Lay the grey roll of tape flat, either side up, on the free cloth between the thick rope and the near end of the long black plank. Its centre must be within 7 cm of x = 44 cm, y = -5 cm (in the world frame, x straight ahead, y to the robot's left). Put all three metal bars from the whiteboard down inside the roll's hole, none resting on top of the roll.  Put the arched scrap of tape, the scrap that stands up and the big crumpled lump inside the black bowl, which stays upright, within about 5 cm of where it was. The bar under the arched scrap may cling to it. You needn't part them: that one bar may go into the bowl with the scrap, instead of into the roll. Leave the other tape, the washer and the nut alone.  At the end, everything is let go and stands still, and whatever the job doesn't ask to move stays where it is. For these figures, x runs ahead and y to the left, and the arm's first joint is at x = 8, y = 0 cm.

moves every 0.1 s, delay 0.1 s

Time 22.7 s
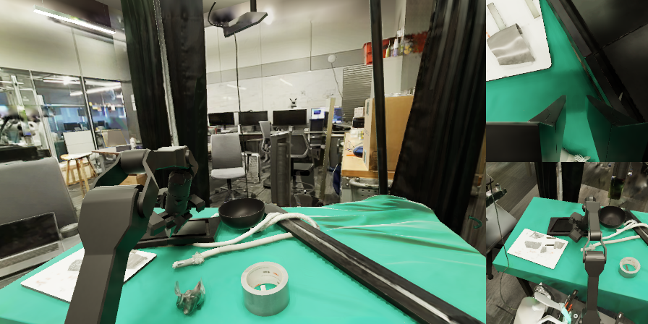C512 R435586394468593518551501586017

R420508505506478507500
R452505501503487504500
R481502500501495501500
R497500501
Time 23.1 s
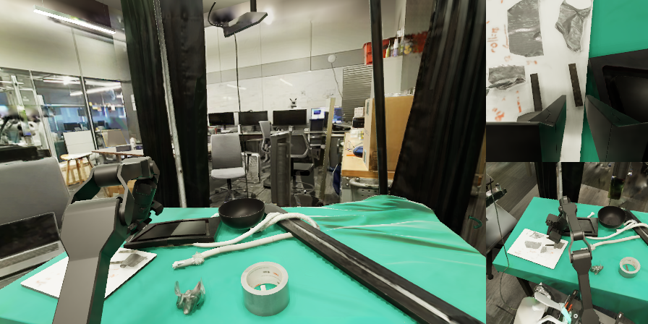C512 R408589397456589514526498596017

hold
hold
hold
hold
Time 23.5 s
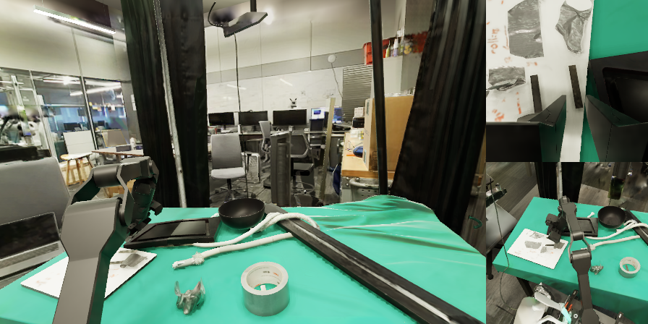C512 R407589397456589514526498597017

R498506502501499500500
R496511503501498499500
R495515503
R494514503500498499500
R494513503501498499500
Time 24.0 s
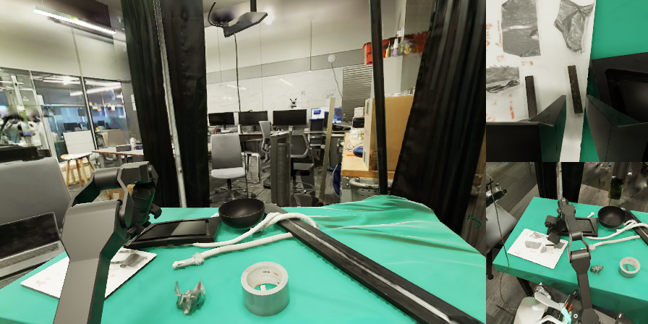C512 R406593398457589514524497597017

R494514503501497499500
R494514504
R496509502
R498506501499499499500
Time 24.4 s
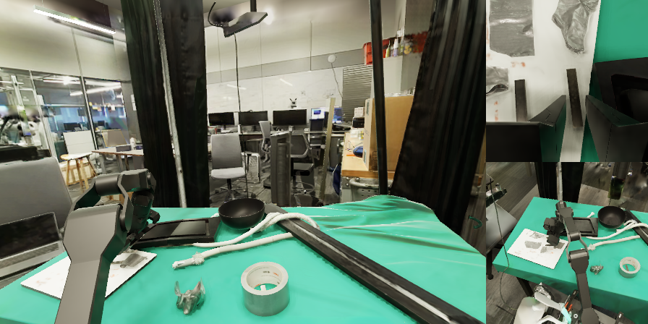C512 R404599399457589513521496598017

R499507500
R499504500
R500503500
R500502499499500499495
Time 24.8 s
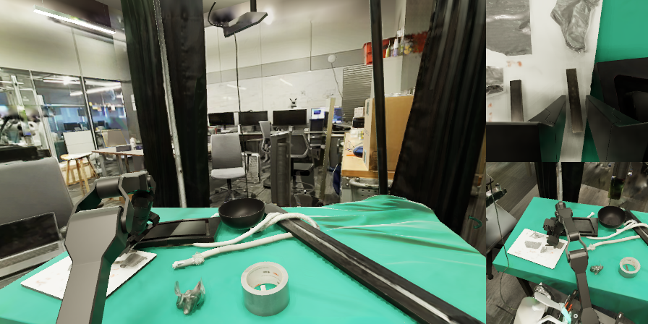C512 R404601399458590512521496598018

R500501500499500500495
R499500500500500500492
R500501500500500500495
R500501499500500500495
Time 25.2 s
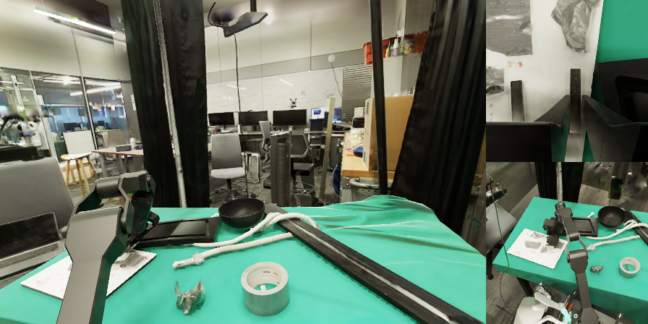C512 R403601399458590512521497598009

R501500500500500500495
R500501499499500500495
R500500500500500500495
R500500500500500500495
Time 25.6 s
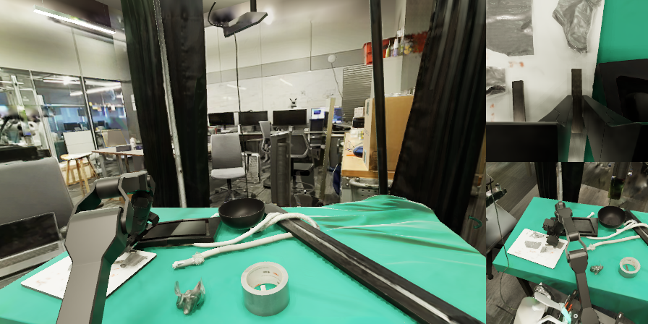C512 R403601399458590512521497598007

R500495498500500500505
R501489498
R502485497502500500500
R501481498503500501500
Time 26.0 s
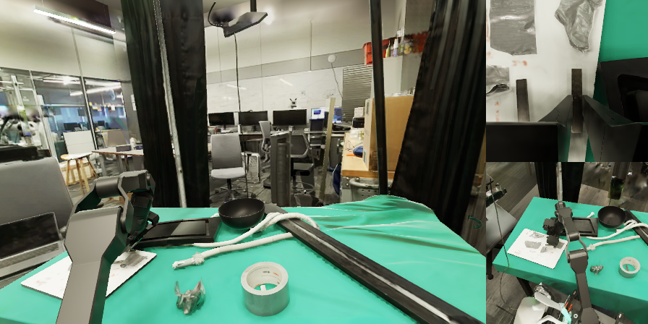C512 R404599398458590512521497598007

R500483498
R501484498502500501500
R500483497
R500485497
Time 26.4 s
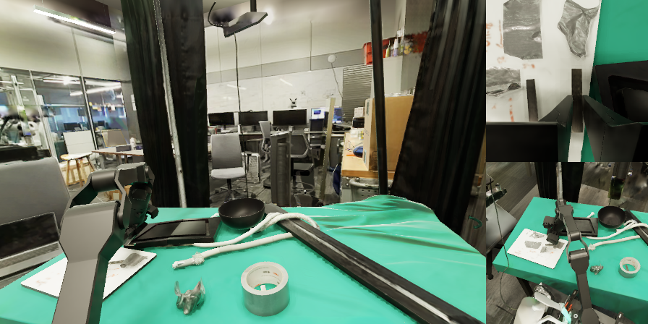C512 R404593398458589514521494598003

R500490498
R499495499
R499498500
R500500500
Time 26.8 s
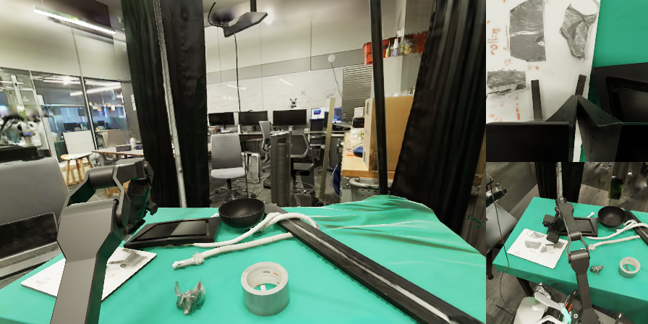C512 R405590397458589514521494598000

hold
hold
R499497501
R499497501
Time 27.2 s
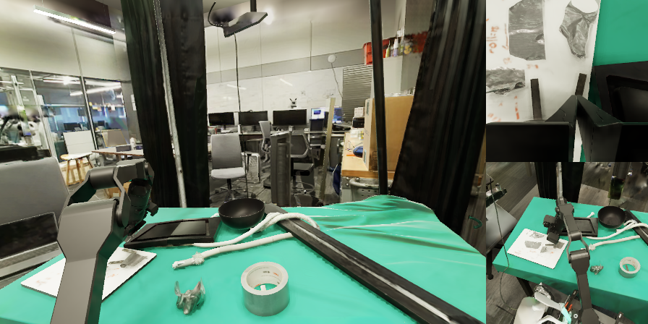C512 R405591397458589515521494598000

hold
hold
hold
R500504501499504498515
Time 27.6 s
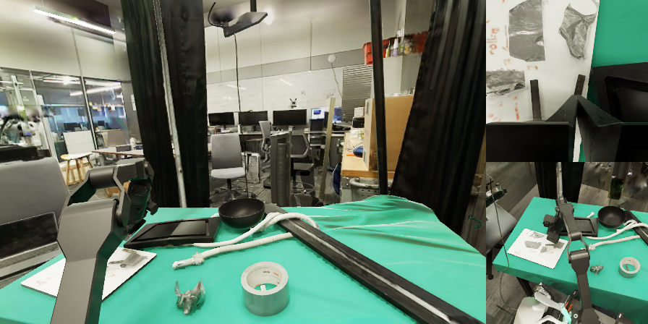C512 R405590397457589515521494598000

R499507502499506497515
R499510503498508496505
R500509503498507497500
R500507503499506497500
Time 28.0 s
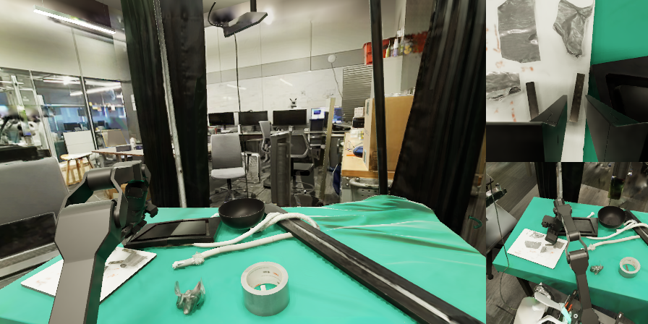C512 R404593398462591516528495596016

R500506502499505498500
R500507502499505498500
R500507501499505498500
R500505502499504498500
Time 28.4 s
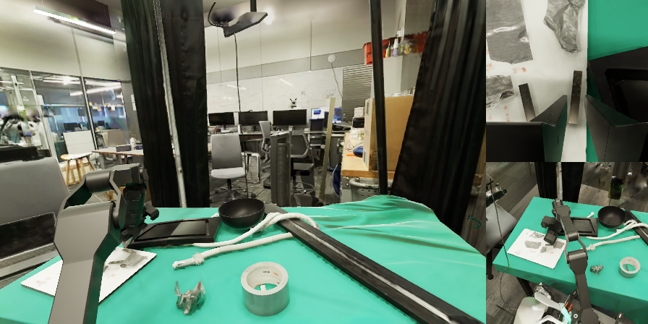C512 R404595399466593518535495594016

R500505501499504498500
R499503502500504498500
R499505501499504498500
R499504502499503498500
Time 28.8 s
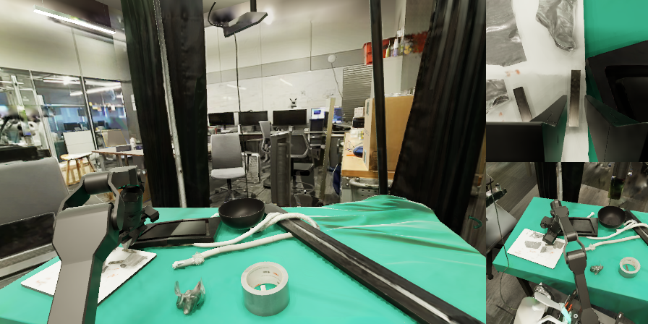C512 R404597399470594518539495592016

R500504501499503499500
R500503501
R499505500
R499504501499500499500
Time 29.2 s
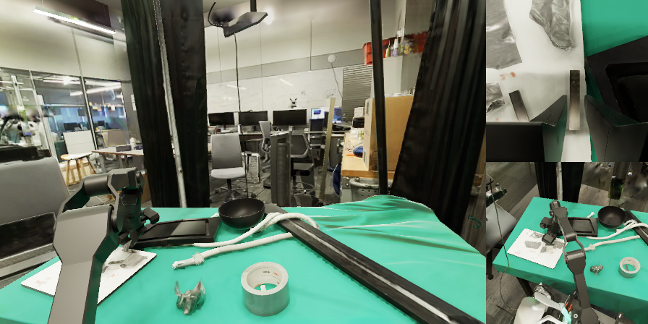C512 R404599399472594518543495590016

R500505501
R499504500
R500503500
hold
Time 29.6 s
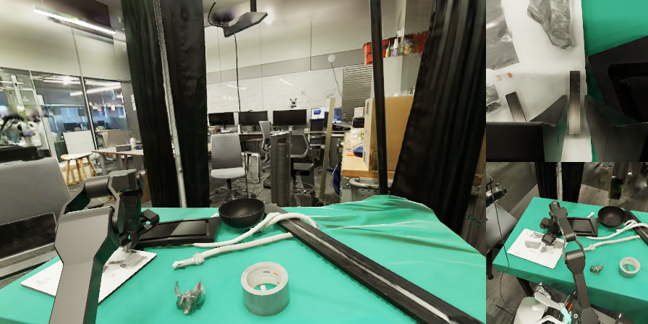C512 R404601400473595517542496590016

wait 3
R500499500
R500498500
R500498500500500500495
R500499500500500500495
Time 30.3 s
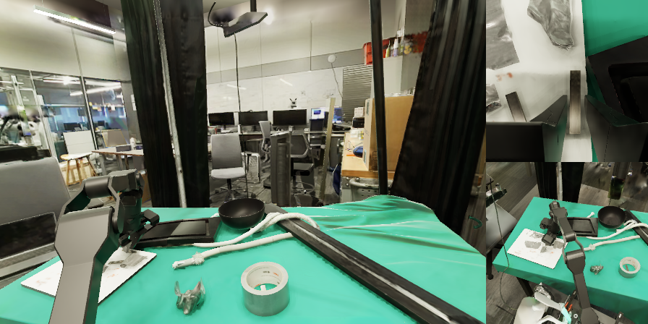C512 R404600400473595517542496590013

R500500500500500500494
R500500500500500500495
R500500500500500500495
R500500500500500500495
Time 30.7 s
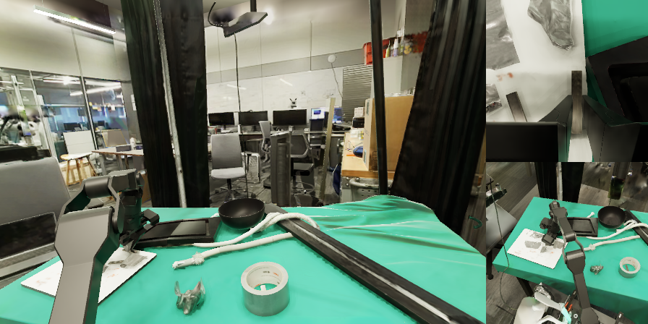C512 R404600400473595517542496590007

R500500500500500500495
R500500499499500500495
R500494499500500500505
R501488498
R501485497502500501500
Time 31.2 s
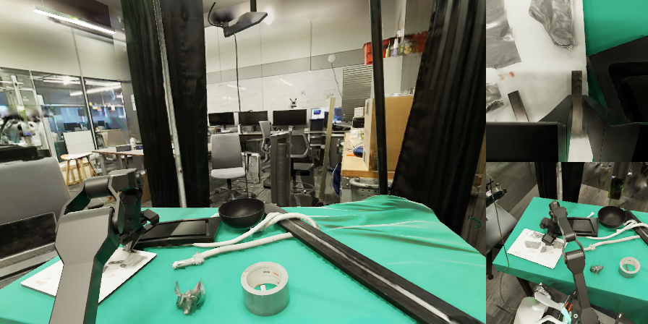C512 R404599399473595517542496590007

R501483498
R501485497502500501500
R500485497
R501484497
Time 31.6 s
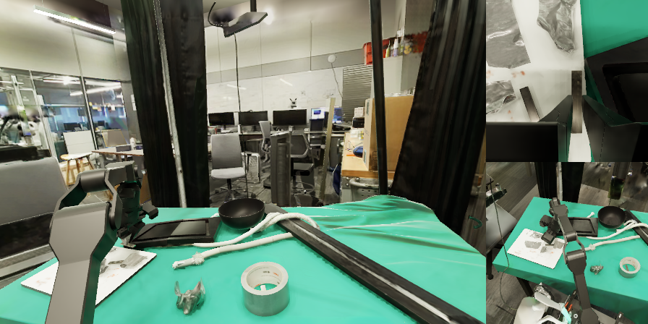C512 R404593398472594519542494590007

R501486497502500500500
R500491498
R499498500
hold
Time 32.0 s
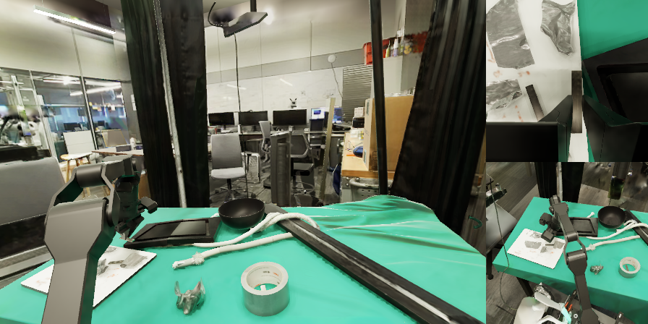C512 R405589398472594521543492590007

hold
hold
R510499500499501500500
R535495501498506498500
R568491500497512496500
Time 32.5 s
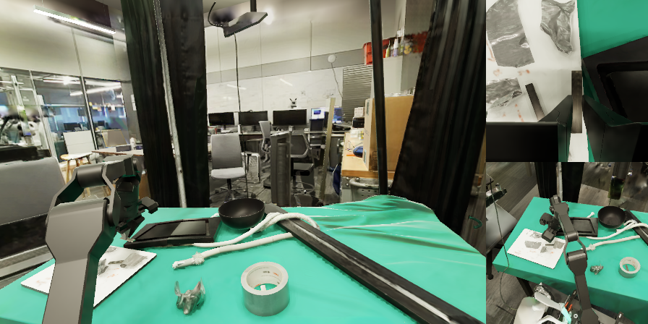C512 R407589398472594521544493590007

R596487493496517494500
R616486480495521493500
R625484464493524492500
R625483447492525493500
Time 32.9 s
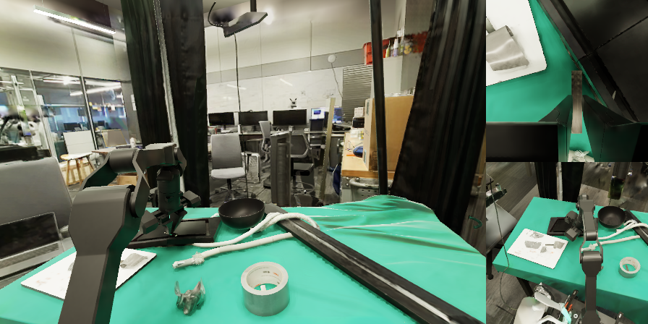C512 R447583393485597520564494576007

R614484432491525494500
R598486423490523495500
R578488422490521496500
R557491429492518498500
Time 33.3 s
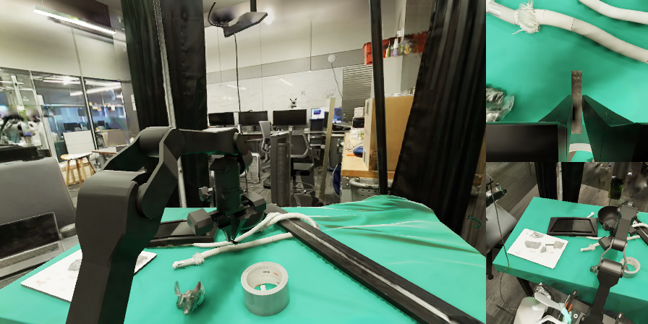C512 R490576366499599510586496551007

R537494444494513499500
R520497464496508500500
R507498486498503499500
R501500497
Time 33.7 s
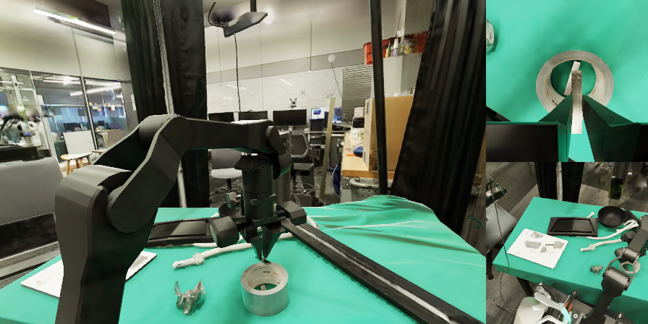C512 R504574346501600503593498537007

hold
hold
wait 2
R502511501
R505535502
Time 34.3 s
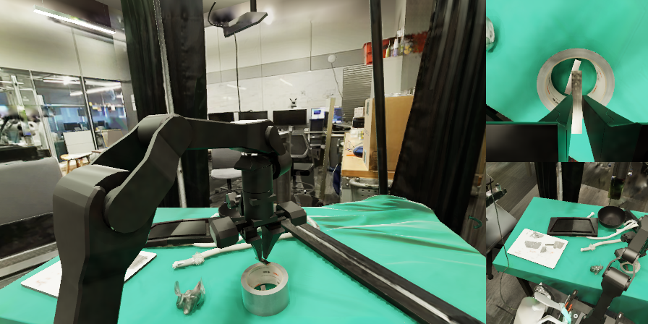C512 R504574346502600502593498537007

R506553500
R504547498
R502522498
R501505500
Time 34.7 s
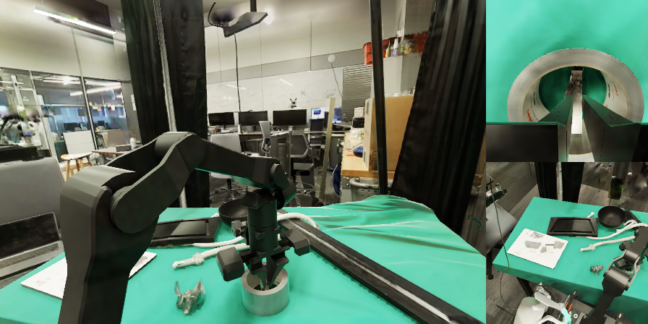C512 R506591346502600503593497537007

hold
hold
hold
R500499500500500500514
R500499500500501500512
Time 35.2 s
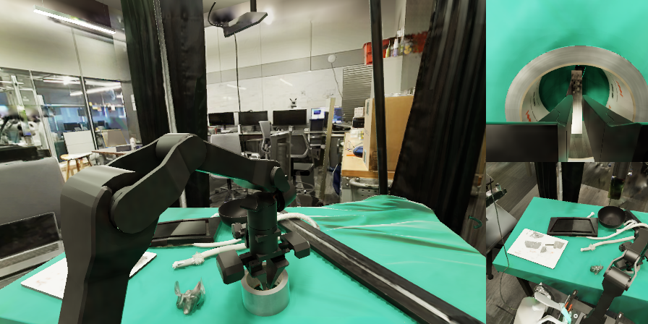C512 R506591345502600502593498537009

R500498500500501500508
R500498500
R499492500
R499487500
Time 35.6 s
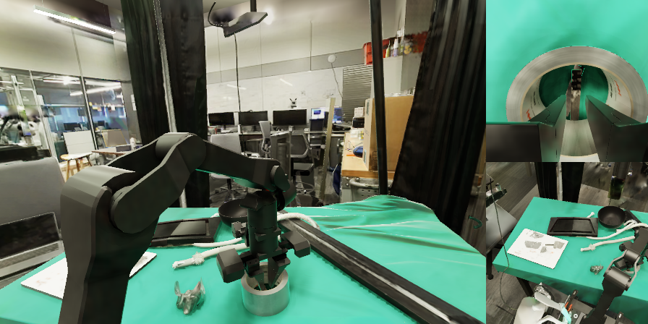C512 R506590345502600502593498536018

R499484500
R499484500
R498485500
R498485500
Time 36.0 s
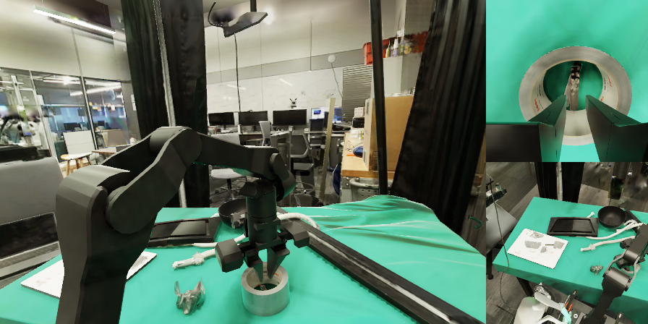C512 R505585345502600502593498536018

R499489501
R499489499500500500540
R499487497500500500540
R499491498500500501531
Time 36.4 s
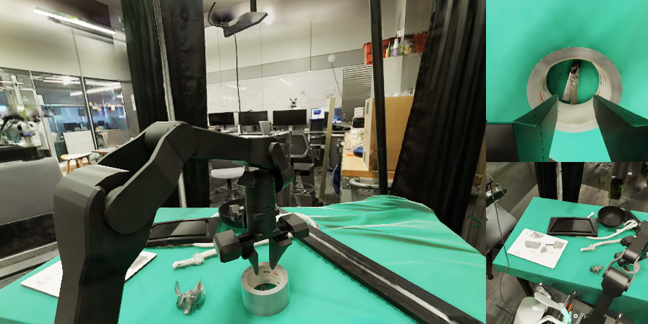C512 R505580345502600502593498536043

R499496499501500500510
hold
hold
hold
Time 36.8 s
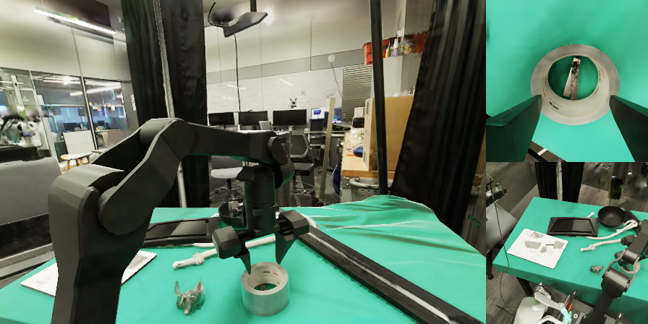C512 R505578345502600503593497536062

hold
R496501505500498501500
R485502519501492502500
R468503537504484502500
R450505550506478504500
